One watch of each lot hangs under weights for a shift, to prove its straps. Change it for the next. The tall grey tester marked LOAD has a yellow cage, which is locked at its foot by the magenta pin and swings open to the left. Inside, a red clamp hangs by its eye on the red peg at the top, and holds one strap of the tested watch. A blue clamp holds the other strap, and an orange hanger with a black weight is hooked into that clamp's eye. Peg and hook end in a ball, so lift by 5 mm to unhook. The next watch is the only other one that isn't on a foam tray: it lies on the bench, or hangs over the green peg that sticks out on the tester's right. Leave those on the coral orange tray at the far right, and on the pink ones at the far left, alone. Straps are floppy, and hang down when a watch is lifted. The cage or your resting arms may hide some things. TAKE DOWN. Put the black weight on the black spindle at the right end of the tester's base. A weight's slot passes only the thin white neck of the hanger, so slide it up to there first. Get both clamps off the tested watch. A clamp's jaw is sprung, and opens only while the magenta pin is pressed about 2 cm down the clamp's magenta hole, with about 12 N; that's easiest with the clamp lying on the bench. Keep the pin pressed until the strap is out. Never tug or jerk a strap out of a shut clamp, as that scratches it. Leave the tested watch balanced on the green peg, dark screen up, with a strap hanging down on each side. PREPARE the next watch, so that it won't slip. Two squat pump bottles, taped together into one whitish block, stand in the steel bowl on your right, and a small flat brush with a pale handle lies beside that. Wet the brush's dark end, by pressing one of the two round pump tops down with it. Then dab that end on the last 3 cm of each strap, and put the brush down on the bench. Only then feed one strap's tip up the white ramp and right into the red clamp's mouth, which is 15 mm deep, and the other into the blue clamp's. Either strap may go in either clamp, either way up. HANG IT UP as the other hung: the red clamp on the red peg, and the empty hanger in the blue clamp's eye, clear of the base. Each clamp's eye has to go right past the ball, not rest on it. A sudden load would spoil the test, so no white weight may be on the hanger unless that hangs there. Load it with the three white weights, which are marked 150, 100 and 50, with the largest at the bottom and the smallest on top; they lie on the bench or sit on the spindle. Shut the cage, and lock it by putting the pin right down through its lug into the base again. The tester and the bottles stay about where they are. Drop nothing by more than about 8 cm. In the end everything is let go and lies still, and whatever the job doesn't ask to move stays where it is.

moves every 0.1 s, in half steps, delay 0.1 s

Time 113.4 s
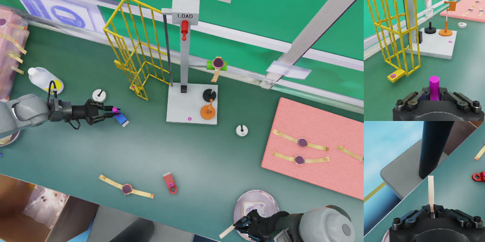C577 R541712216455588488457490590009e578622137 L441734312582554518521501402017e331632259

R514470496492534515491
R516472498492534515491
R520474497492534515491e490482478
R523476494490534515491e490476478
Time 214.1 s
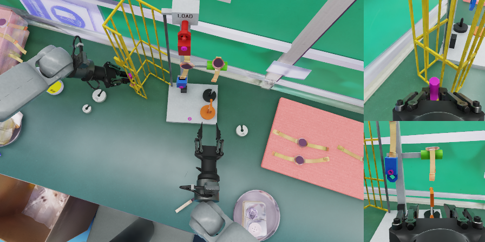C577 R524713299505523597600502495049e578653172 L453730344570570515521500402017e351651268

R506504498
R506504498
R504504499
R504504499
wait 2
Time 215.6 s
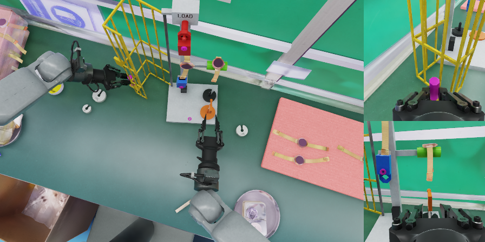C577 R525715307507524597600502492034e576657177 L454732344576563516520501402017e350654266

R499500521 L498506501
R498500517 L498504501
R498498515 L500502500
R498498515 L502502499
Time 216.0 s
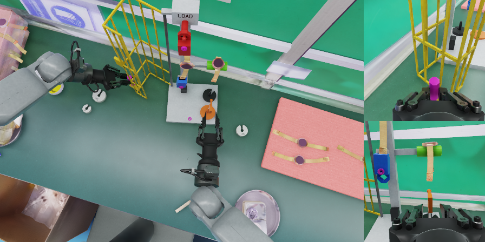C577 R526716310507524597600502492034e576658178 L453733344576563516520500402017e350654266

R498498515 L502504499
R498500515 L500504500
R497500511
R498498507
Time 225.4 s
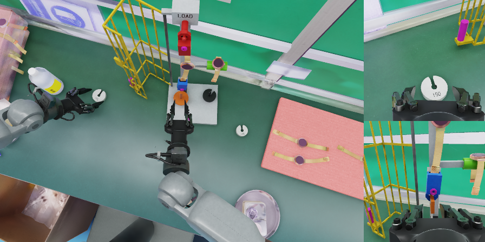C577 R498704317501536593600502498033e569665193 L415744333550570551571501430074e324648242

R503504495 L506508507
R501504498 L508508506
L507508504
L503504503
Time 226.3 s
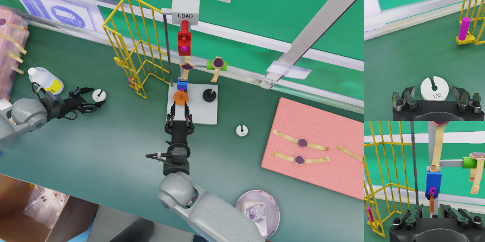C577 R498705316501537593600502498033e569664193 L417746334549570551571501430074e326650243

R500500500500500500531 L502500499498500501460
R500500500500500500522 L502498501499500498460
R500500500500500500506 L500500500499500498460
L500500500500500500460
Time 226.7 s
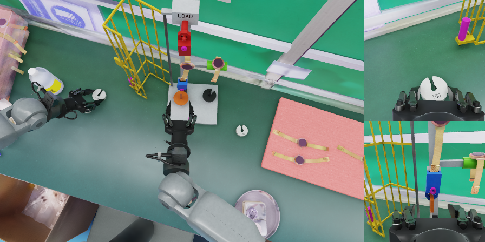C577 R498705316501537593600502498064e569664193 L417746334550570551571501430054e326650243

L500500500500500500460
hold
R526512489496498499500 L509474494
R550526478491498498500 L517446487
R565528474489502499500 L525430491
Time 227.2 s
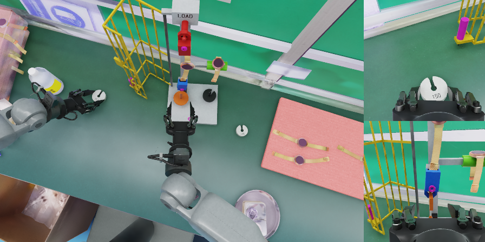C577 R501706315499538592600502500064e571663191 L417744332549571550571500430054e326649243

R564526474489502499500 L543448484502498499490
R562524477489500499500 L560472469
R566526476489500499500 L573482457501500498490
R544514486494500500500 L544488471
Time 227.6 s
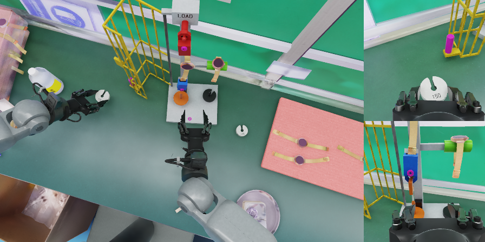C577 R512712310499546589600502500064e576656183 L425736329548571552573501431054e325648242

R546514485493500498500 L542488472
R551520480491500498500 L550486470500498500490
R568526477489502499500 L571482458
R546516485493502498500 L546488473
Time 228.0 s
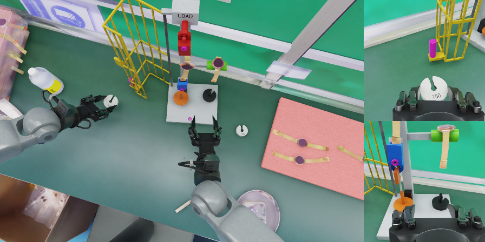C577 R519716307498550587600502501064e579650178 L433734324547571552573502432054e326650243

R548516485493502498500 L544488480499498498490
R549522481490498501500 L552488479
R568528475489500499500 L578482466501500496490
R548514487493502498500 L544488480
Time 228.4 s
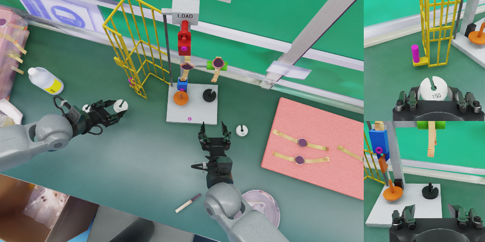C577 R527720303497556583600503501064e581645173 L443732318546571553574501433054e330655245

R546514487493502498500 L546488485
R549520482491500498500 L557488489500496500490e538520531
R568526477489500497500 L578480483e548524539
R544514488494500500500 L547484491
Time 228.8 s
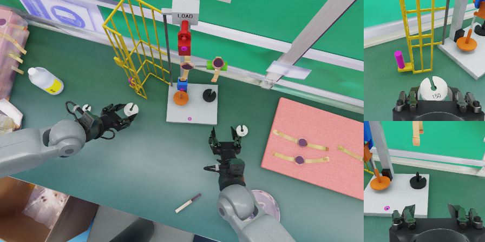C577 R537725299498560580600502501064e583640169 L454731315546571553576500435054e336660249

R546514487494502500500 L545486496
R551520482492500500500 L558486501501496502490
R568524477489502497500 L580482497e562518545
R546514485493502498500 L546486502e533490539
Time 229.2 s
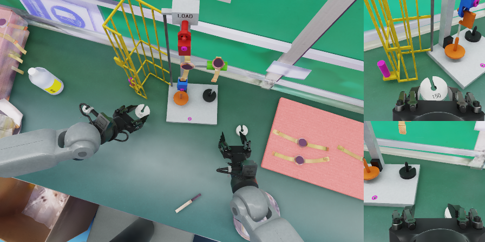C577 R547730294497566575600502502064e583636165 L467728312545571554576500435054e346665254

R540512487494500500500 L539488508
R549520482492500500500 L554490508502496499490
R568526477489502499500 L578484504
R544516486493500498500 L545488504e539488535
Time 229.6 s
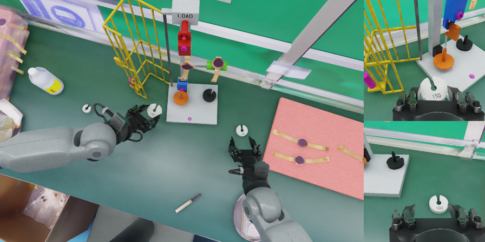C577 R554733291497569572600502502064e584633163 L476726313545571555577501436054e354667260

R520504497 L539488512e538478539
L544488517502498501490
L555488510
L543490507500498500490
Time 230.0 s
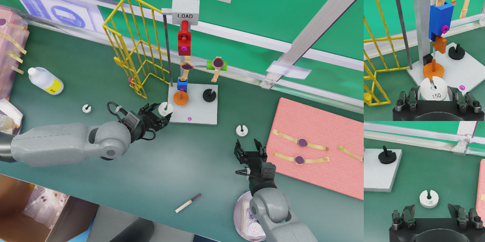C577 R560736289498572570600501502064e584632162 L488724314545571555577500437054e365666267

L521494509e526478528
L517494516e519466530
L511496524
L512496522
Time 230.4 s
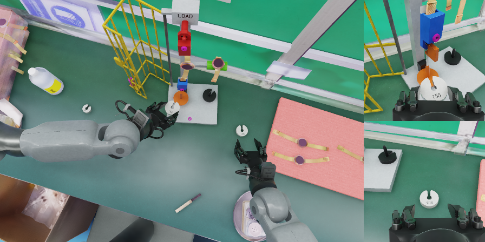C577 R560735290498572570600501502064e584632162 L493723315544571555578500438054e370663271

L512498515
L510498514e514476519
L508496512e512470522
L506494515
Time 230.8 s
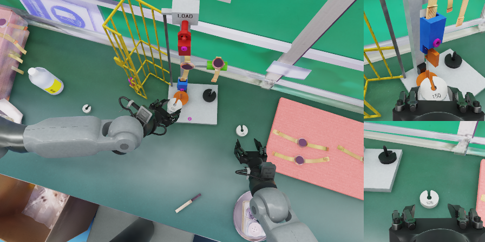C577 R560735290498572570600501502064e584632162 L495723318544571555578500438054e373661274

L508496512
L509498510
L506498509e510482514
L504496505e508482512
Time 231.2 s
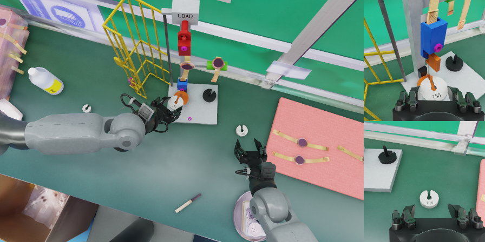C577 R560735290498572570600501502064e584632162 L496723320544571555578500438054e374659275

L502496506
L503498503
L502498501
L502496501
L501496502
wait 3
L503498503
L505498509
L504500514502498501490
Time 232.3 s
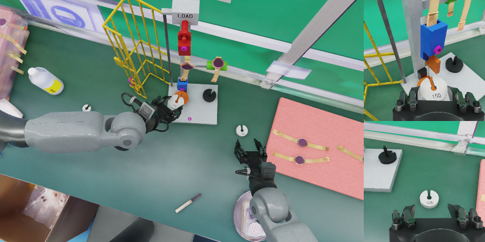C577 R560735290498572570600501502064e584632162 L497723321544571555578500437054e375656277

L504500514
L505500511e509482510
L504500514e506478513
L502500514
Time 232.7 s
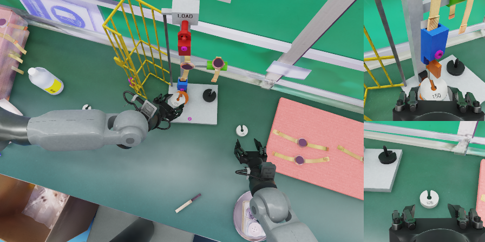C577 R560735290498572570600501502064e584632162 L498723322544570556579501438054e376655278

L503502512
L503502512
L503502512
L503502512
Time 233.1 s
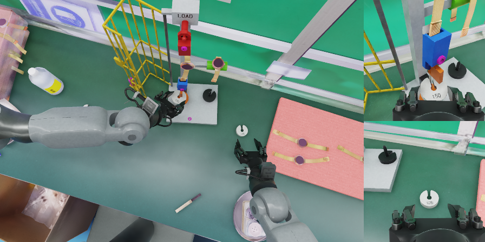C577 R560735290498572570600501502064e584632162 L499722325543570557579501438054e378653279

L503502512e506484509
L503500512e507482511
L502500514
L503502512
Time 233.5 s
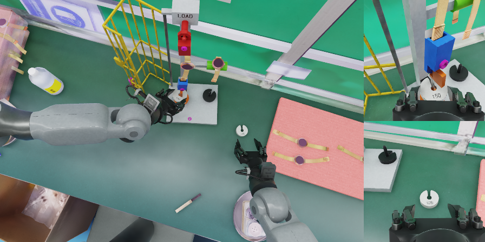C577 R560735290498572570600501502064e584632162 L500722327543570556579501438054e379651280

L503502512
L503502512
L503502512
L502506508
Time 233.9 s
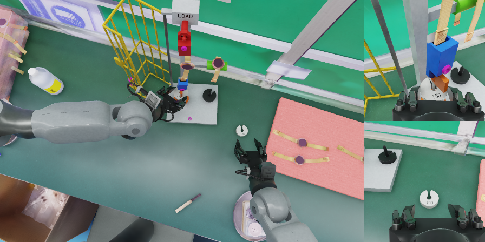C577 R560735290498572570600501502064e584632162 L500722329543570557579501438054e380651281

L501510504e505490505
L500512500e504490505
L498512499
L498512499
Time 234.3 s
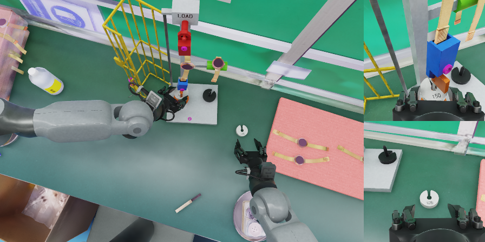C577 R560735290498572570600501502064e584632162 L501724330543570557579501438054e381650281

L500514500
L499516498
L499516496
L498516499
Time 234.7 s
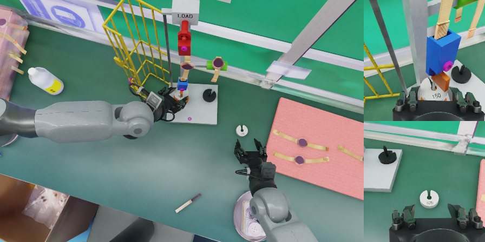C577 R560735290498572570600501502064e584632162 L501726330543570557579501438054e382650281

L499516498
L498512499
L499514496
L498514499
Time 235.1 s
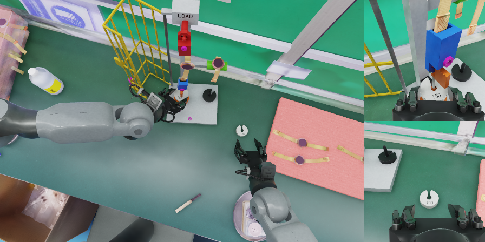C577 R560735290498572570600501502064e584632162 L501727330543570557579501438054e382651281

L497518497
L499512498
L499512498
L499514498
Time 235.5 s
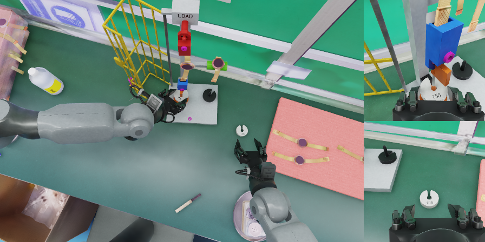C577 R560735290498572570600501502064e584632162 L501729330543570557579501438054e382652281

L498518499
L497514497
L499512498
L499514498
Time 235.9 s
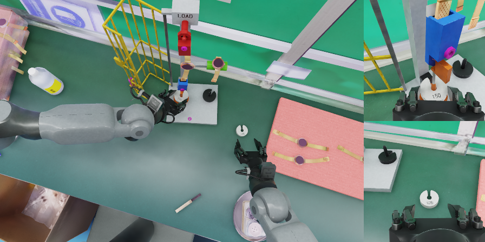C577 R560735290498572570600501502064e584632162 L501731330543570557579501438054e382653280

L499518496
L497514497
L498512499
L499514498
